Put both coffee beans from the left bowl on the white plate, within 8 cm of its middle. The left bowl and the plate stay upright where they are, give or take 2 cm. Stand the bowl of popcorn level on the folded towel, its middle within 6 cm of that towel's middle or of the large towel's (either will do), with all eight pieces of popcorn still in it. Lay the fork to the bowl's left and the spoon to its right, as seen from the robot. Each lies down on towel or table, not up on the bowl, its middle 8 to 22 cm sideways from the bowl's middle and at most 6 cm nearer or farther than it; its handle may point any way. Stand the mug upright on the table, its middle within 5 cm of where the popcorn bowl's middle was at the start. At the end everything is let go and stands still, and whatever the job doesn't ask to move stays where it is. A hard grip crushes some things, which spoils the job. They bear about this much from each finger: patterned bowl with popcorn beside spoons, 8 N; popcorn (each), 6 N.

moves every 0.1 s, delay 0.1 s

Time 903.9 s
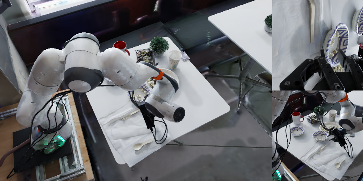C555 R517761416463570562465428560034e458629374

R508508506
R506508505
R504506503
R503504502
hold
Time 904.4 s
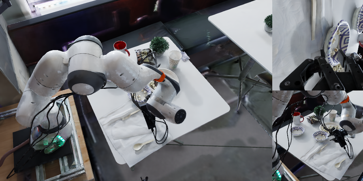C555 R518764417463568564467426559034e460631373

hold
R499497500
R498497500
R498498499
R498498499
R498498499
R498498499
R498498499
R498498499
R498498499
R498498499
R497499499
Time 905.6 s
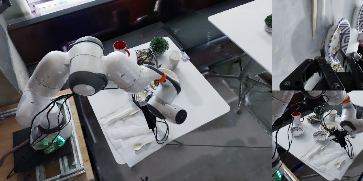C555 R519764418463568564466426559034e460632373

R497500499
R497500499
hold
hold
hold
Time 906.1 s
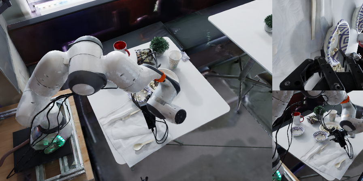C555 R518763418463568564467426559034e460631373

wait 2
R498508507
R495514514
R496514514
R496518517
R498521518
R499522517
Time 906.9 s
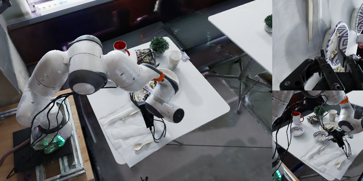C555 R515765421462567564467426558034e460632374

R499523515
R500522513
R501520512
R502519511
R502518511
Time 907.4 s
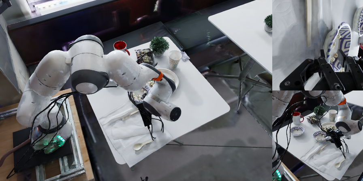C555 R513769424462567564467426558034e461633375

R502517511499500498486
R502517511499500498486
R503515509499500498488
R504514508
R505513506
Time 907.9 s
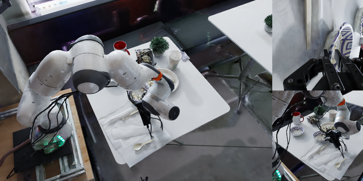C555 R512770426462567564467426559020e462633376

R506512506
R506512505
R506512506
R505510505
R504507504
R504504503
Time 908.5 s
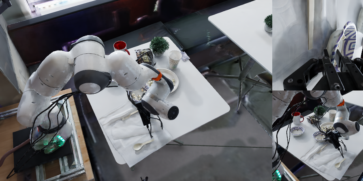C555 R512773427463568563466427559020e462634377

R505501501
R504499500
R502499500
hold
hold
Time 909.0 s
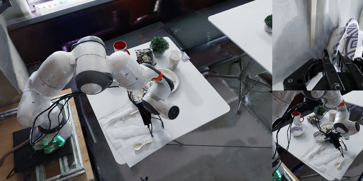C555 R514774428464568563466427559020e463635377

hold
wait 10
R499499499500500501491
R499499499500500501491
R499499499500500501493
hold
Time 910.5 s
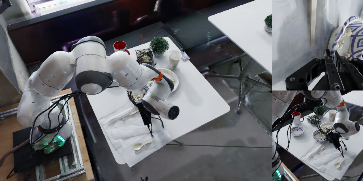C555 R514774428463568563466427559011e463635377

hold
hold
hold
hold
hold
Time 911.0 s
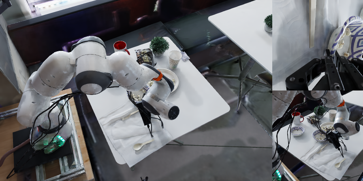C555 R513774427463568563467427559011e463635377

hold
R500495500
R500490500
R501484500497500498500
R501478499494500496500
R500473499491499495500
R497471499489499494500
R495479498490499494500
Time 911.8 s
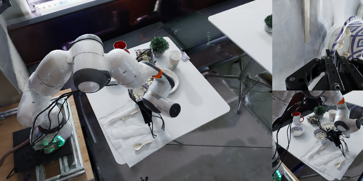C555 R515769428464570562466428561011e461633377

R494488497492499495500
R494496495494500496500
R495501494495500497500
R496503494495500497500
R497502495496500497500
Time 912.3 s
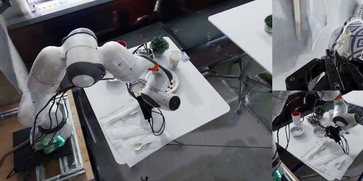C555 R514764428465573559465432564011e457628379

R497500497496500497500
R498498499498500498500
R498498500
hold
hold
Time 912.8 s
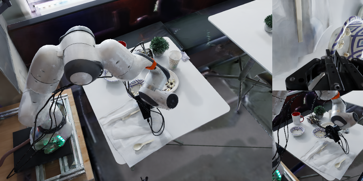C555 R513764427467576556463435566011e455626380

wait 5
R501501501
hold
hold
R501501501
hold
hold
hold
hold
R502501501
R502500501
R502500501
R502500501
R502499501
hold
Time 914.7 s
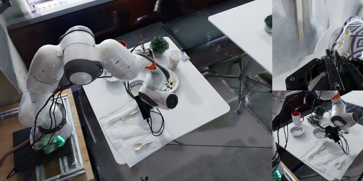C555 R513765427467576556463435566011e455626380

hold
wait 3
R500500488500497500500
R501499476500495500500
R501499461500492500500
R501499451500490500500
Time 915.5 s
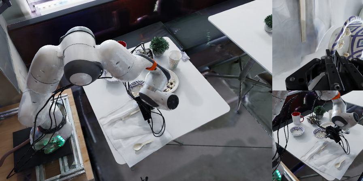C555 R514765423466576555461435566011e456627378

R501499446500489501500
R500500459500491501500
R501500461500490501500
R500500460500489501500
R500500455500488501500
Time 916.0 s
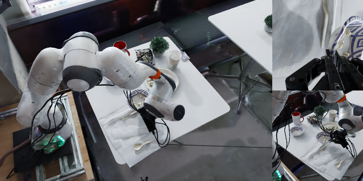C555 R515765408462576552455435562011e457628374

R500500461500490501500
R501500459500490501500
R501499456500489501500
R501499452500488501500
R501499460500490501500
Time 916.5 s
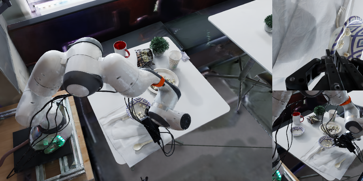C555 R516765391456576547448435556011e459631369

R501501460500490501500
R501502462500489501500
R501503464500489501500
R501502469500491501500
R500506477500493501500
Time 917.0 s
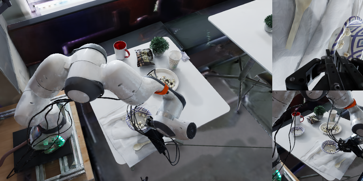C555 R517766378452576543443435551011e462634366

R499509484500495501500
R499511489500496501500
R498511491500497501500
R499507492500497501500
R499506493499497500500
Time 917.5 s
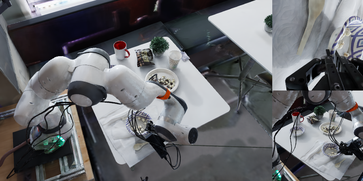C555 R517770375450576542442435549011e464637365

R500506493
R500504494
R500506494
R501508494
R501507494
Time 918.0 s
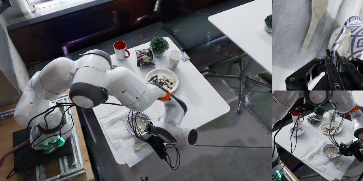C555 R516771375450575542443434549011e465638364

R501506494
R502504494
R502502494
R502501494
R502501494
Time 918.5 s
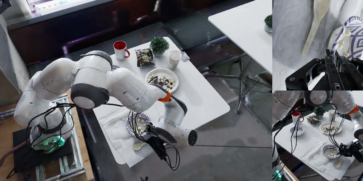C555 R516772375449575542443434548011e465639364

R501502494
R501502496
R500501498
R500501500500499500509
R500500501500500500509
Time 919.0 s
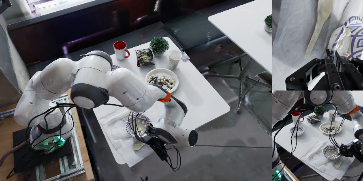C555 R517773373449576541441435548013e465639364

R500500501500500500507
hold
hold
hold
hold
